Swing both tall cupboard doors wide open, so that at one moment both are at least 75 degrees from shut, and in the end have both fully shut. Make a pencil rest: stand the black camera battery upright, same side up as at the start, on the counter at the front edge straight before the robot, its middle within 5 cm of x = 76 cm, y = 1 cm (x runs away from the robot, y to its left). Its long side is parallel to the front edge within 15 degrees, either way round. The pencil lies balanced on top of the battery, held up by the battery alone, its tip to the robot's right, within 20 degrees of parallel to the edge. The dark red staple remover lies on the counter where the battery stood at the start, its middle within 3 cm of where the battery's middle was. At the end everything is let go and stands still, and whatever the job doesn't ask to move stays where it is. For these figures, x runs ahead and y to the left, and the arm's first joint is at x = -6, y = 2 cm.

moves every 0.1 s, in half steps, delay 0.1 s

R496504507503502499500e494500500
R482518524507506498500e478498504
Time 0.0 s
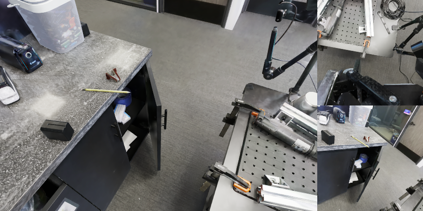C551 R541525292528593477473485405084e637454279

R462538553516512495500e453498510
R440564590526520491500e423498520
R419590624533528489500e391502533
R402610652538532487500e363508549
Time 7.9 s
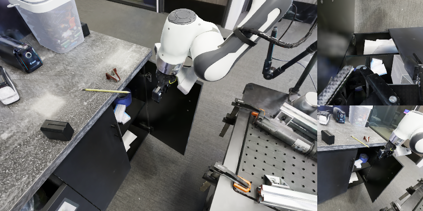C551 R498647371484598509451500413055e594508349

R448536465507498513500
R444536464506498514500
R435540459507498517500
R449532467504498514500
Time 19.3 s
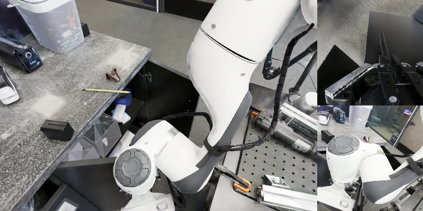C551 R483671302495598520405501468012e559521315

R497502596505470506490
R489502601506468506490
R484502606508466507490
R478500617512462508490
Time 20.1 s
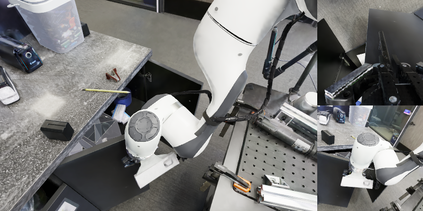C551 R478671326486597520420500440012e563524325

R437500621513456512490
R432500617512456514490
R423500612514456515490
R419500605512458516490
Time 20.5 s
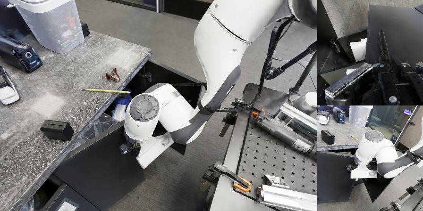C551 R471671339479596520432500427012e565529329

R420498595512462514490
R429498580510468514490
R432498569508472513490
R438498558507476513490
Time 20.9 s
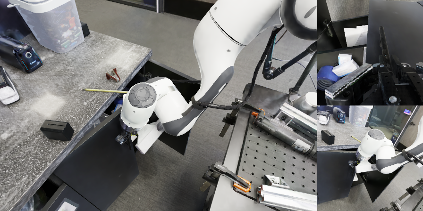C551 R464671347474595520443501418012e566535332

R444498552505478512490
R448498545503482511490
R455498538503484511490
R460498534503486511490
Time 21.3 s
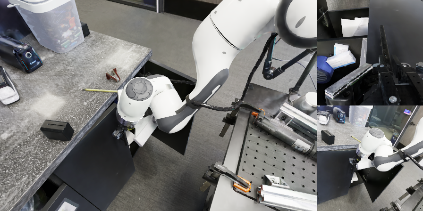C551 R460671351471594518448501414012e567540333

R467498525503488509490
R469498524503488509490
R470498522501488509490
R470498522501488509490
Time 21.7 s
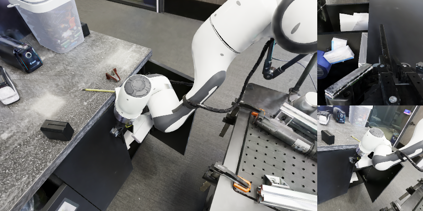C551 R457672354469593518452501413012e568543333

R476498518502490507490
R481498515502492507490
R486498512502494507490
R489498509502494507490
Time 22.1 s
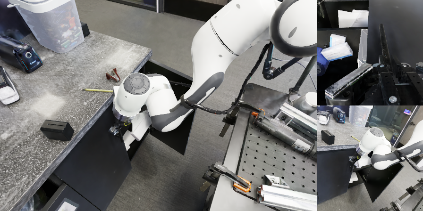C551 R455672355468593517453500412012e568545333

R489498509503494505490
R489498507503494505490
R491498508503494505490
R492498506501496504490
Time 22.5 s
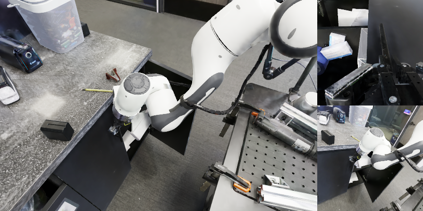C551 R454672355467593517454500411012e568546333

R494498505
R497498503
R497498503
R497498503
R497498503
R497498503
R497498503
R497498503
R497498503
R497498503
R497498503502498501537
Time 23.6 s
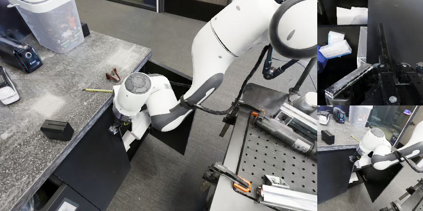C551 R454672355466593517454500411012e568546333

R497498503502498501537
R497498503502498501536
R498496506502500501527
R498494508502500501518
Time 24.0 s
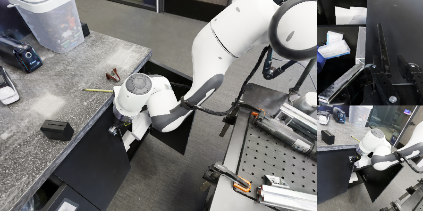C551 R454672355465592516455499411041e568547333

R500494506503500499509
R501496504
R501498503
hold
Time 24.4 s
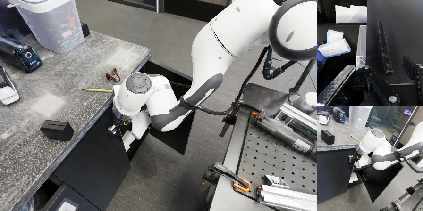C551 R453672356465592517455499411050e568546333

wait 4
R526486491
R550472482499500496500
R574458477498502493500
R596446475496504492500
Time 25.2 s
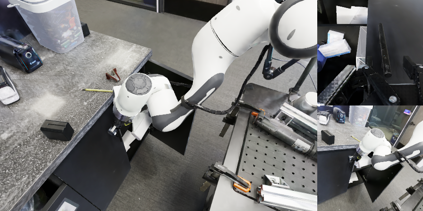C551 R456671354466593517456501410050e569543334

R610438476494504492500
R596448482494504494500
R599448497495504490460
R601448513493506487460
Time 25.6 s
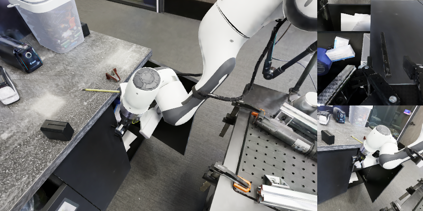C551 R465665353470594517456501410046e571531337

R606444523492506485460
R589454517494506486463
R586454521493506483473
R583454524493504483483
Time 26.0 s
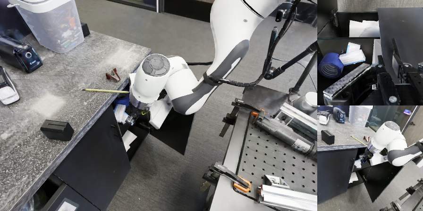C551 R476659360476596517453504412004e577522341

R585452531491504481492
R571458522492504485500
R574456525490504484500
R575456528491504482500
